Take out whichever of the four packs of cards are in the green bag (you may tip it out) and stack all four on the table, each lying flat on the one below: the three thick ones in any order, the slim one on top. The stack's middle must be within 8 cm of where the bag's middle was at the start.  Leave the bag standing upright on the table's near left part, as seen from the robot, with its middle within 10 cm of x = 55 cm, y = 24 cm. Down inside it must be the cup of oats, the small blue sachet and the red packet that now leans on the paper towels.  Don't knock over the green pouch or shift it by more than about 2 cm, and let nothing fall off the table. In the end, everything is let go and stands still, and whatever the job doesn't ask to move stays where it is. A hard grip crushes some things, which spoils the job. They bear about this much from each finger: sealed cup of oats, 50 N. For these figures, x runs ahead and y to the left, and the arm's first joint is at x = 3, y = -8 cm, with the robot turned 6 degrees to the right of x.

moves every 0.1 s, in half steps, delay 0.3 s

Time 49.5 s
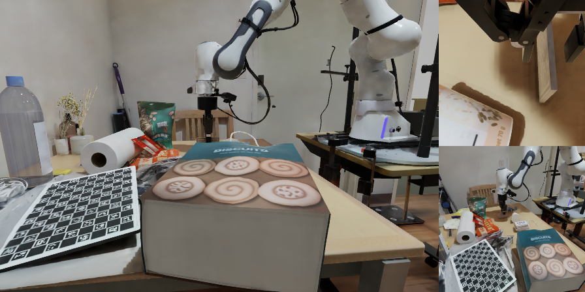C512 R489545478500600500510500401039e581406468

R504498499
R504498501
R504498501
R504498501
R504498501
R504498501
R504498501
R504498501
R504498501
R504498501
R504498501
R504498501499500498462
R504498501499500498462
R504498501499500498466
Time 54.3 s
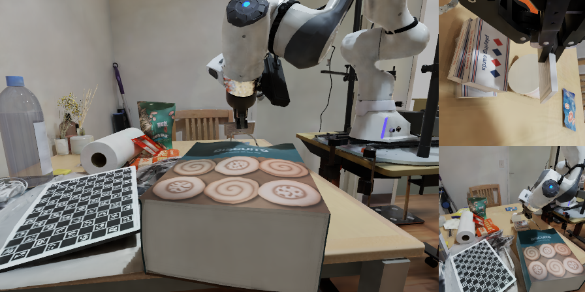C512 R515524425504564577503577436006e598412424

R474534491507500510494
R474530491505498509494
R476530491505498509494
R476526489503498510494
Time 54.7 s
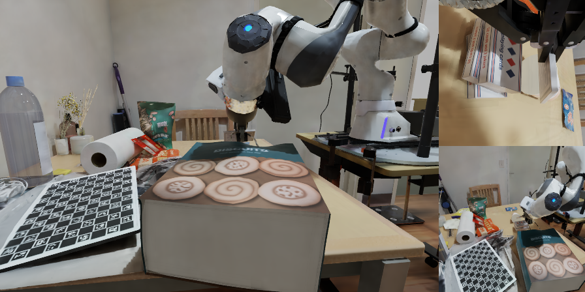C512 R514529423503559581503581441006e596420419

R475528487503498510494
R475532487501498510494
R475534487501498510494
R474530485501498510494
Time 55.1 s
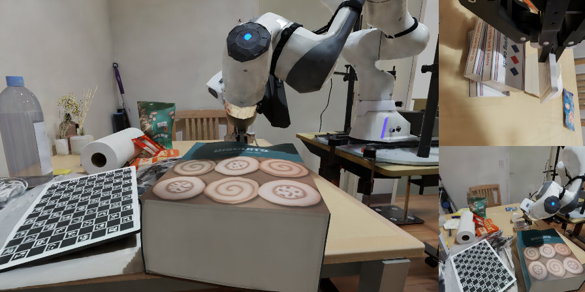C512 R514531423504558581503581442006e596422418

R474528485501498510494
R474526483501498510494
R474524483501498510494
R474522483499498511494
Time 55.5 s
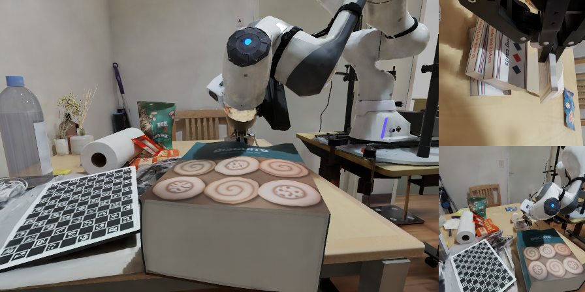C512 R515532424504557582503582443006e595422418

R474522485499498511494
R477520486500498508494
R483516493
R488508495
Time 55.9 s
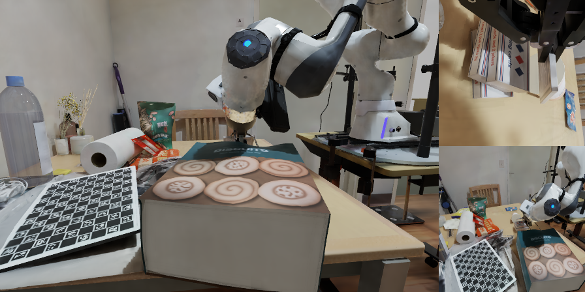C512 R514533423503557582501582442006e595424418

R493502498
hold
R502496499
R504496501
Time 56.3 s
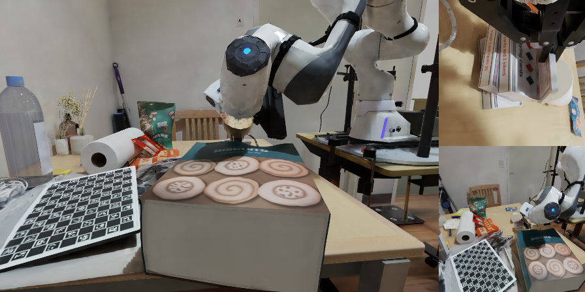C512 R511535422501557582499582443006e594426417

R504496501
R505496503
R505496503
R505496503
R505496503
R505496503
R505496503
R505496503
R505496503
R505496503
R505498503
R504498501
hold
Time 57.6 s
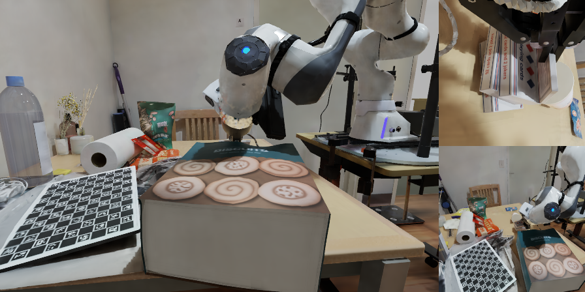C512 R511535422500557582499582443006e594427417

hold
hold
hold
hold
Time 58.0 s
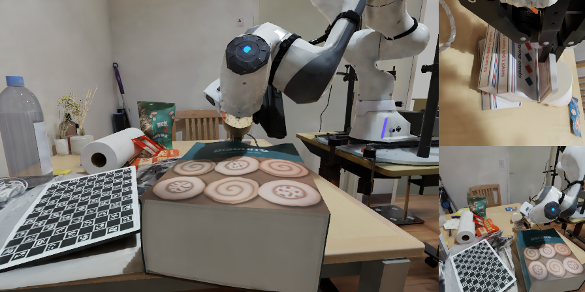C512 R511535422501557582499582443006e594426417

R498486480500500500529
R496472461500500500529
R487462458504492492526
R477454461505486484517
R462458480511476474508
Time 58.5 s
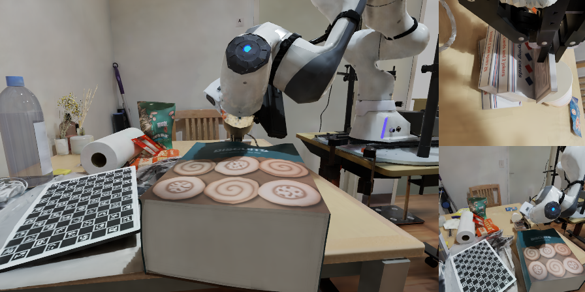C512 R512535421501558582499582442013e594426417

R451464498514470464500
R443472512517468459500
R438480517518466457500
R434490518518466457500
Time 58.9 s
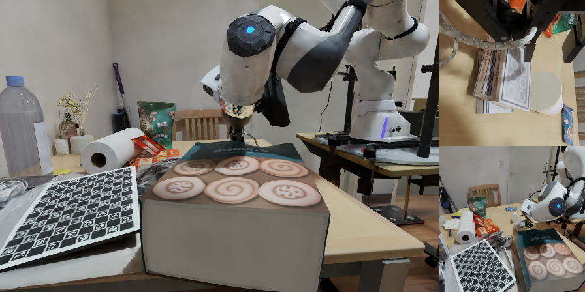C512 R509528417498556583510582444035e594426417

R433494519518466457500
R434498516518466457500
R435500514518466457500
R435504514518464457500
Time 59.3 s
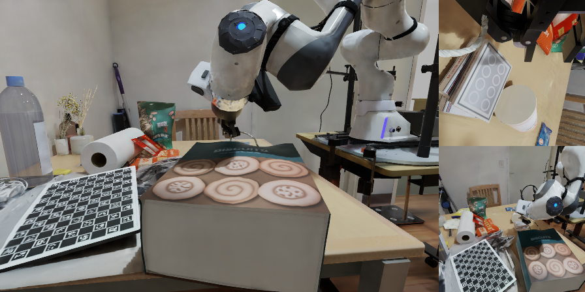C512 R502523420494551586533582453035e593427418

R433506514518464457500
R431510513516464457500
R426514512514464458500
R424518513514462456500
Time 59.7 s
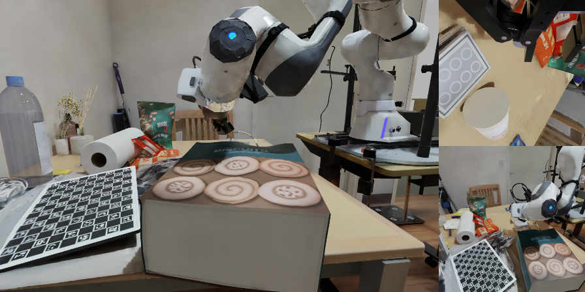C512 R494521424488546588557576468035e590430419

R423518514514462456500
R423518514514462458500
R424518513514462458500
R424518513514462458500
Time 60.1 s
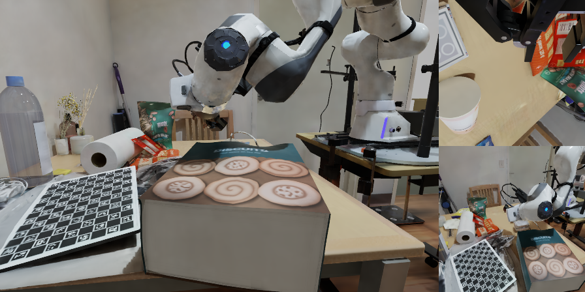C512 R485520428481541589578561488035e587432420

R424518513514462458500
R425520515514462458500
R427522514514462456500
R429526516514462456500
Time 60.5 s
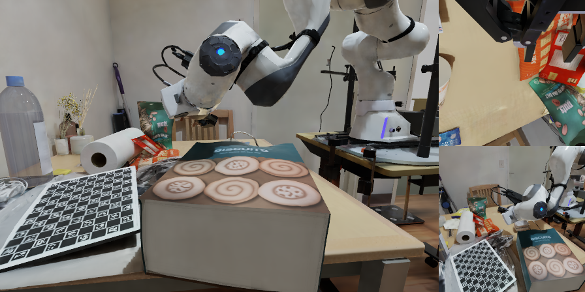C512 R477520431474540588589546506035e585432422

R431530515514462456500
R433536514514462458500
R437540513514462458500
R441546512514462458500
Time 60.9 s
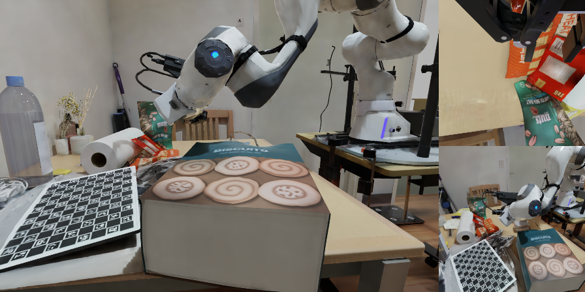C512 R466520435465540585593522528035e582433426

R443550512514462458500
R445556511514462458500
R447560510514462458500
R449560510515464460500
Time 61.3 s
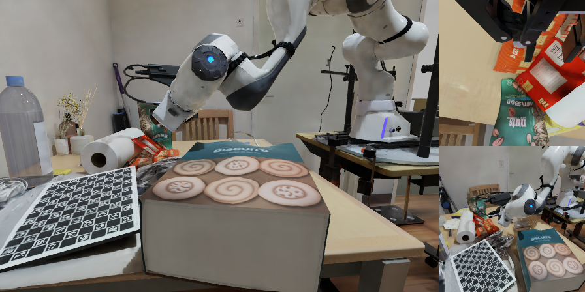C512 R459524438459543580589500546035e579434429

R452556507512468465500
R455550504509472470500
R461538497506480479500
R465532496505484484500
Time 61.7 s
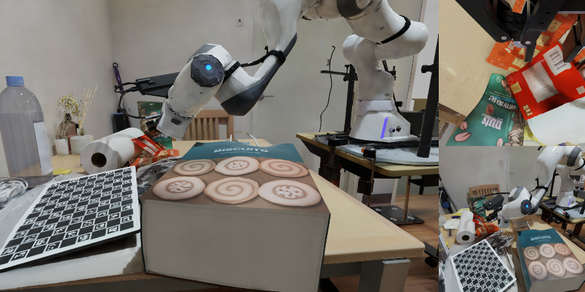C512 R453530441454546576577479560035e577435433

R467530494506484486500
R467532496506484486500
R466534498504484486500
R466536500504486486500
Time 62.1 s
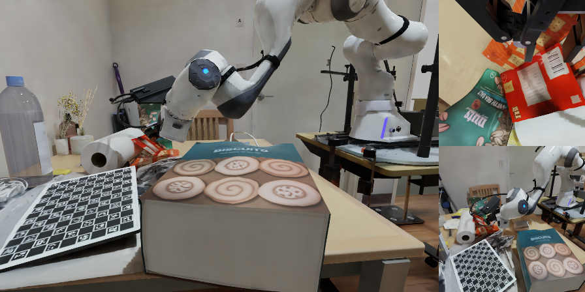C512 R450533442452549573568468566035e575437435

R465536501504486486500
R468532497503488491500
R474526496502490493500
R477524493501494497500
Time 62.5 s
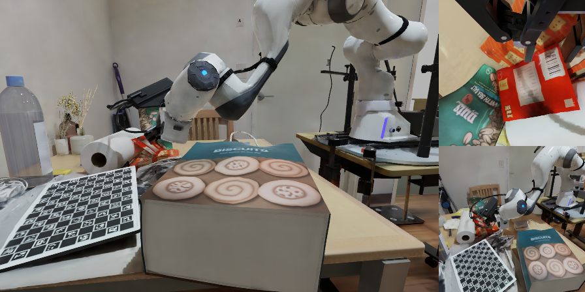C512 R449535443452550572562462569035e574438436

R479520492
R479520492
R481520493
R482518495
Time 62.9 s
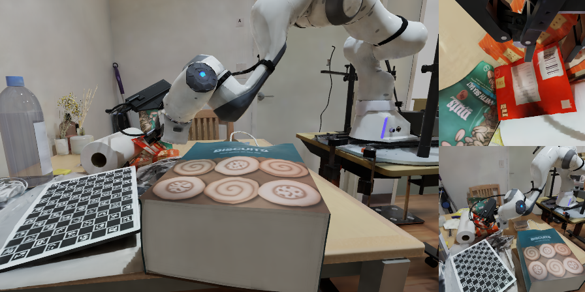C512 R448536443451551571559459570035e573439437

R484510495
R488500495
R492494496
R497494497
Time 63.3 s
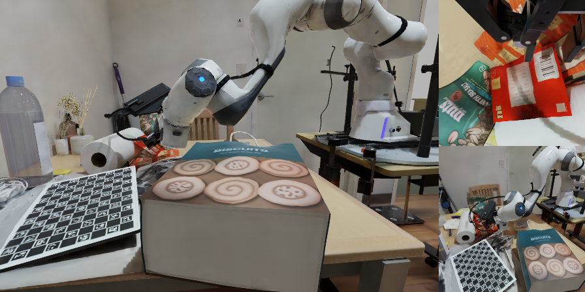C512 R446539443451551570557458570035e572442437

R501496497
R504500501
R506502500
R507502502
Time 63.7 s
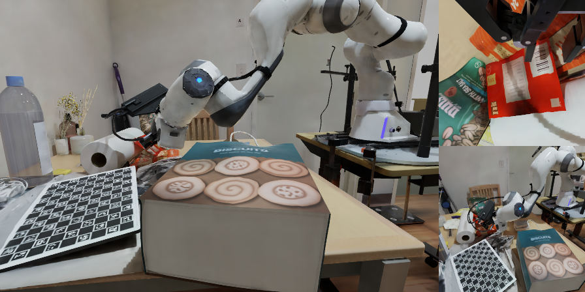C512 R444539442450551570557459571035e572444437

R507502502
R507502502
R507500502
R505500503
R505500503
R505500503
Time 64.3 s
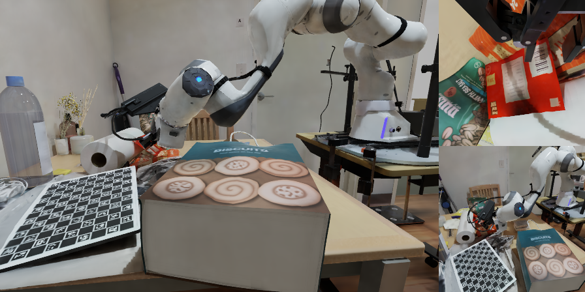C512 R444539442450551570557459571035e572444437

R504498501
hold
R502496499
R502496499
R502496499
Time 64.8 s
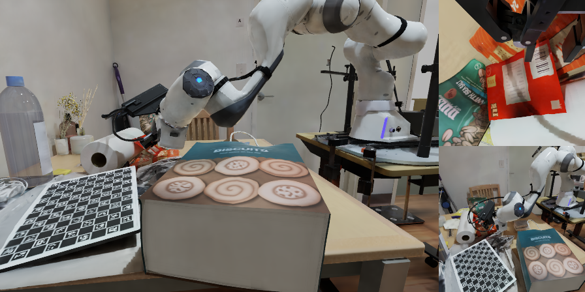C512 R445539442450551570557459571035e572444437

R495498506498500501519
R489502512498500501519
R482508522498502501515
R474514531497502503507
R467522535
R463528535
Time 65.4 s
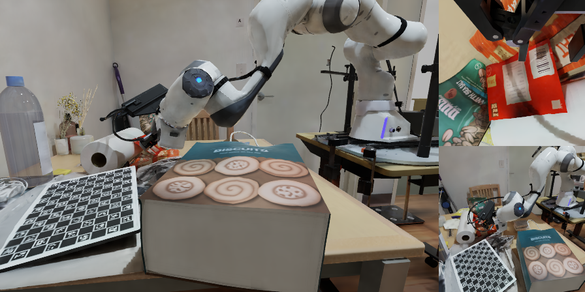C512 R445539443450551570558459571050e572444437

R463530528
R463528522
R464524513
R467518508
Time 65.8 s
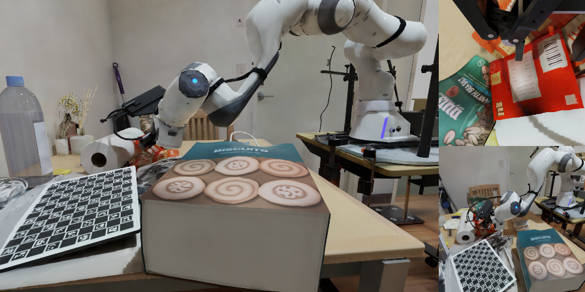C512 R443541449452553570559460571054e570445440

R469518508
R469516508
R468518510
R468518510
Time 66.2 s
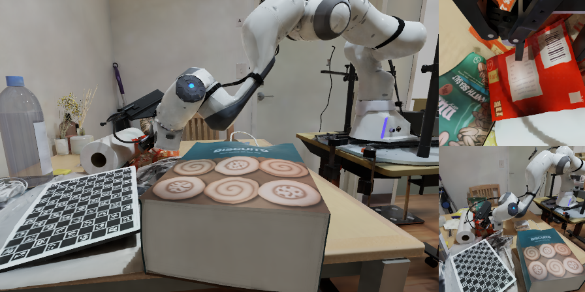C512 R441543451452553570559460571054e569448441

R471514507
R473512502
R477510499
R480508496
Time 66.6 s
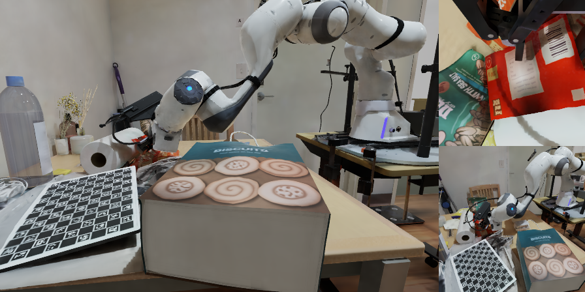C512 R440545453452553570559460570054e568450442

R480508496
R480508498
R480504498
R482500497
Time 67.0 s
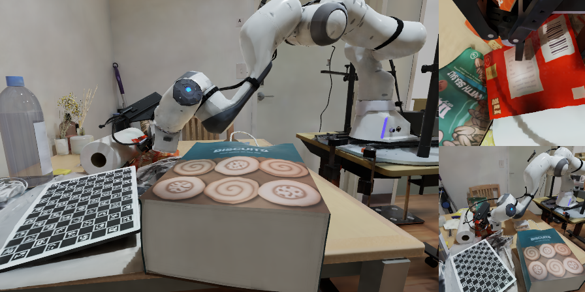C512 R439545454452553570559460571054e568451443

R486494496
R491492497
R495492497
R500496500
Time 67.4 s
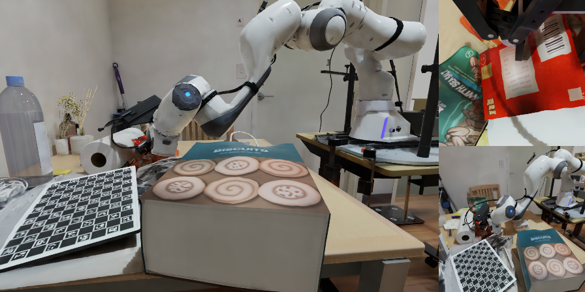C512 R438547454451552570558460571054e568454443

hold
R505500503
R504500501
R504500501
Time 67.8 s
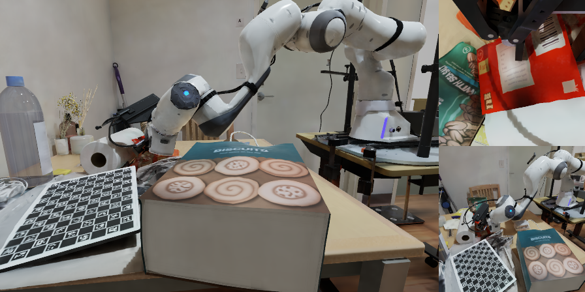C512 R436546453450551570558461571054e568455443

R504500501
R504500501
R504500501
R504500501
R504500501
R504500501
R504500501
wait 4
R528484502505504490460
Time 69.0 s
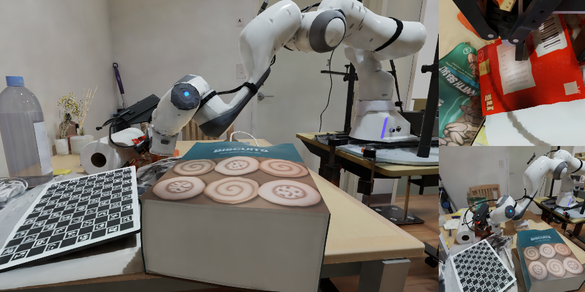C512 R436546453450551570558461571054e568455443

R556470506511506480460
R573462507516508476460
R591448516518514471460
R601440527521518466469
R600422519516514472478
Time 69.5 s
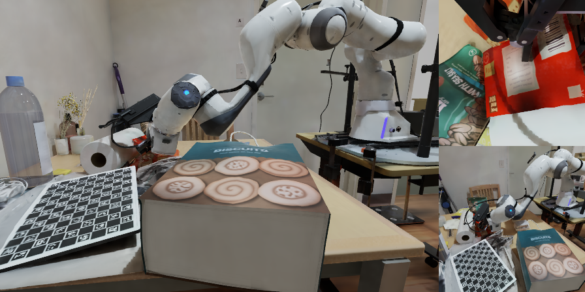C512 R439545454453552571557457570036e568453442

R596408506509510481487
R591392484503504489495
R592372473502504493500
R580386473490510501500
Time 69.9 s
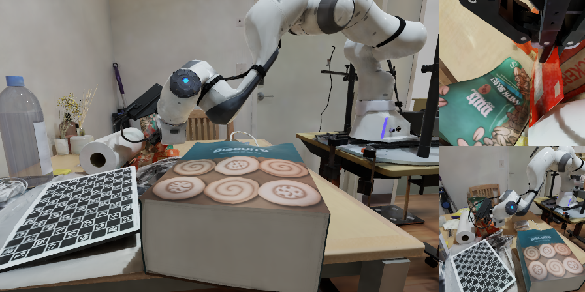C512 R450537457464550579555443561005e571442440

R568408477478518509496
R557434487467526516497
R548452493462530520497
R539464492459530523497
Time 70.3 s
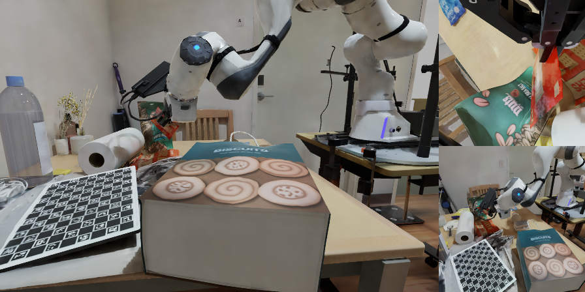C512 R459521452467553578555444562004e577426439

R534468489458530526497
R531468486456530526497
R531466484456530526497
R524474488468522518497
